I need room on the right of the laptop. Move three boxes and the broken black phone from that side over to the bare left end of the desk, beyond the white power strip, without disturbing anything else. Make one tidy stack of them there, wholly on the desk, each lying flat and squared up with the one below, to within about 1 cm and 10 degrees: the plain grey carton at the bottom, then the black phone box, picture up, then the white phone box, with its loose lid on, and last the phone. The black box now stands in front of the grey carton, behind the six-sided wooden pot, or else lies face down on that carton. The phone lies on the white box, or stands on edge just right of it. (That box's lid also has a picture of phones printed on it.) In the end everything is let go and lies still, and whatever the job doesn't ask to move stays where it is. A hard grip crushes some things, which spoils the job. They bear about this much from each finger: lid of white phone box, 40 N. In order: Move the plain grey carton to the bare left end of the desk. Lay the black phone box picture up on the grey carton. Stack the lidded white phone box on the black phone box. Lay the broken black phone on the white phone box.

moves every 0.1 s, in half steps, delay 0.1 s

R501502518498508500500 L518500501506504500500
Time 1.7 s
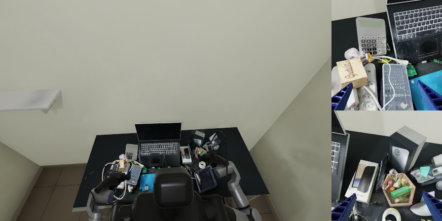C547 R567777392475559577595499531104e601748280 L411777359518559579598498479103e399749240

R502504534494518500500 L536500502512508501500
R495504550492524502500 L554502499518510501500
R495504558492526502500 L560502500522512501500
R494504562492528502500 L566502500522512499500
R496506562490528501500 L564502500520512499500
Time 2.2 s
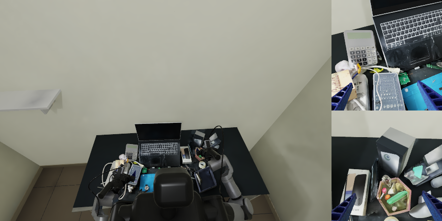C547 R569778404493564576600501509104e595751295 L424777359525545586595504470103e406751235

R494506562490528503500 L564502498520512499500
R496506562490528501500 L564502498520512499500
R494506562490528501500 L564504500520512499500
R494506562490528501500 L564504500520512499500
R496508562490530501500 L564506498520514499500
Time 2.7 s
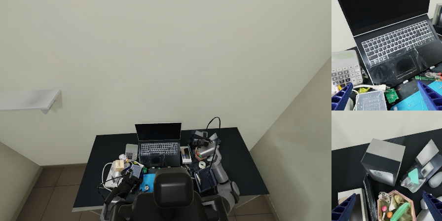C547 R569779420511571570598502482104e583750316 L440776360534528590591513461103e411751231

R499508558490528501500 L560506498518512499500
R498504536494516502500 L536506498510508501500
R498504528494514500500 L532504500510508501500e465490518
R500506530494516500500 L534500502512508501500
R494502532494514502500 L536504498510506499500
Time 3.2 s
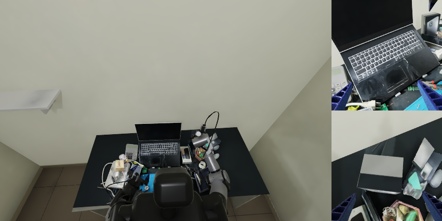C547 R569781429522574563594502466104e573744329 L450777360541517590588518456103e405749233

R500502526496512500500 L528502500508506500500
R499502514498508500500 L516502499
R497504510498506500500 L512500501504502500500
R499502512496506500500 L514500501506502498500
R497500514498506500500 L514502501
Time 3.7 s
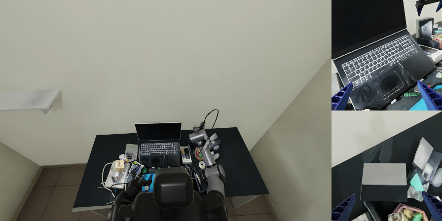C547 R569781435527577558590501457104e567739335 L455777360544511589586521454103e401749237

R499500512 L512502499504504500500
R497504510498504500500 L512500499
R499502510498506500500 L512502501504502502500e504506504
R497500510498506500500 L512500501
R498502506 L508500500502502500500
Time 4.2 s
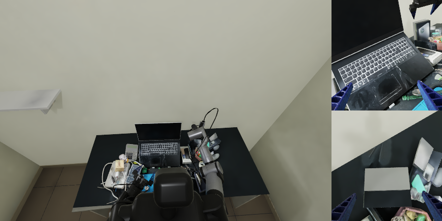C547 R569781437530577556588500452104e563735338 L458777360546509589586523454103e398749240

R498500504 L504500500
hold
hold
hold
R503514512
R511530523
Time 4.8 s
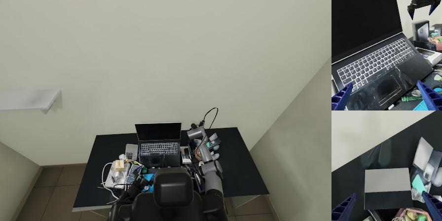C547 R569782438530577556588500452104e562733340 L459777360546508588585523453103e398749240

R515538523
R513534519
R509528517
R507522512
R507516510
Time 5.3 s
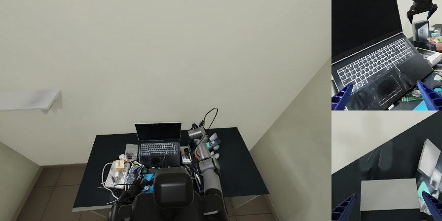C547 R572790444530577556588500452104e557728343 L459777360546508588585523453103e398749240

R506514508
R504512506
R504512506
R504512506
R502512504
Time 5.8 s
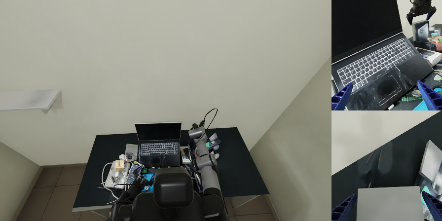C547 R573792447530577556588500452104e553721345 L459777360546508588585523453103e398749240

R502512502
R500506502
hold
hold
hold
R498502500500500500469
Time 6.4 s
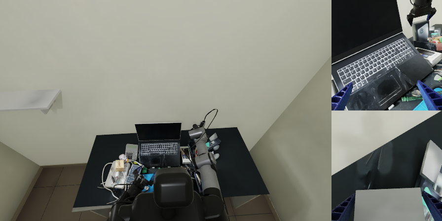C547 R574794447530577557588501453104e551719346 L459777360546508588585523453103e398749240

R500502500500500500469
R500500500500500500481
R500500500500500500487
R500500500500500500487
R500500500500500500487
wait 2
R502480500
R502460502
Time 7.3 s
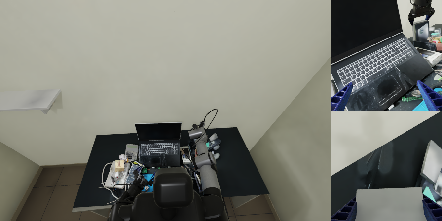C547 R573793446530577556588500453087e552719346 L459777360546508588585523453103e398749240

R502434508
R500424508e539522490
R502422508
R499420510
R500422508
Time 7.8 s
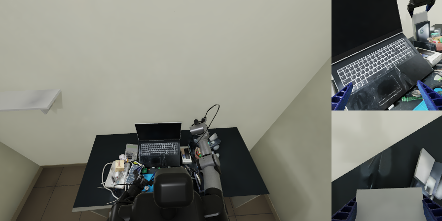C547 R574779447530577556588500452087e557721345 L459777360546508588585523453103e398749240

R500422506
R500420506
R498420506
R498420506
R500422506
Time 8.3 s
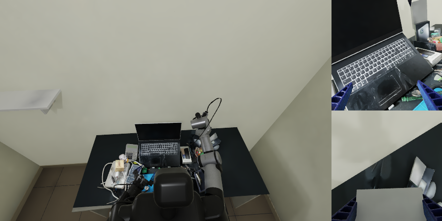C547 R574759447530577556588500453087e558713347 L459777360546508588585523453103e398749240

R498422500
R494424494
R479440477500500504490
R466454464498500506490
R461478454498498506490
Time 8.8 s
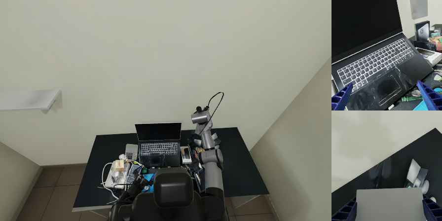C547 R571745443529578555588501452087e559708347 L459777360546508588585523453103e398749240

R461492450498498506490
R461504448498498508490
R457506449500498508490
R457506449498500506490
R457506449498500506490
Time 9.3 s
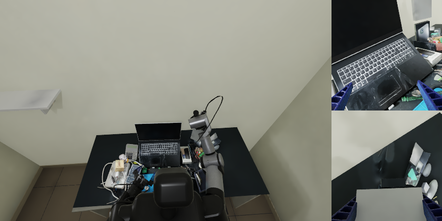C547 R560746428524582551588504453087e564717345 L459777360546508588585523453103e398749240

R455506449498498508490
R469508448496498500490
R459510451496498502490
R455508455498498504490
R450506457498498504490
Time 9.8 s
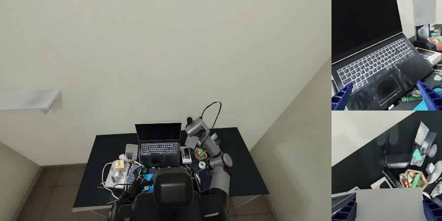C547 R548749415518586548588509453087e573715342 L459777360546508588585523453103e398749240

R448506459498498506490
R446506463498498506490
R446508465498498506490
R444508467496498506490
R440510468496498506490e488484507
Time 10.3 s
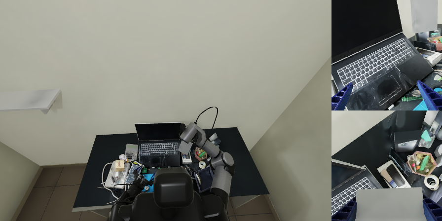C547 R535752405513588545588512453087e574713343 L459777360546508588585523453103e398749240

R438508470498498506490
R440508472498498506490
R436510472496498506490
R435510474496498506490e475480511
R435510478496498508490e479474509
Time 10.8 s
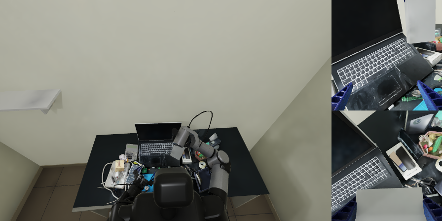C547 R519756397507591541587515453087e568713345 L459777360546508588585523453103e398749240

R439508482498500506490
R435510480498500506490
R433510478496498506490
R435510480496500508490e471476508
R435510480498500508490e474470506
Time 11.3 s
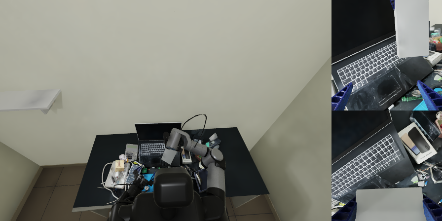C547 R500760390499593536586519453087e559711347 L459777360546508588585523453103e398749240

R441508484498500504490
R435510480496498506490
R435508480496498508490
R445508485498500506490e474480502
R461506490500500504490e482472503
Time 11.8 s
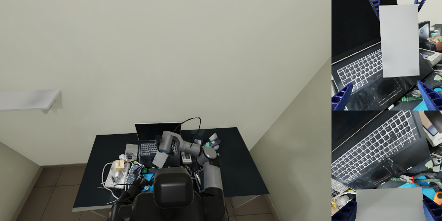C547 R485763385494594532586522453087e551708348 L459777360546508588585523453103e398749240

R472502494500500502490
R474502494
R472502492498500504490
R478500497
R482500497e494480500
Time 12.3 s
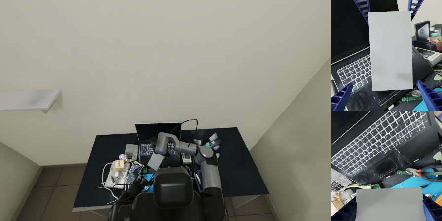C547 R479764383493595531585522453087e547706348 L459777360546508588585523453103e398749240

R484498497e496478500
R492496502502500502490
R492498502
R488500497
R486500497
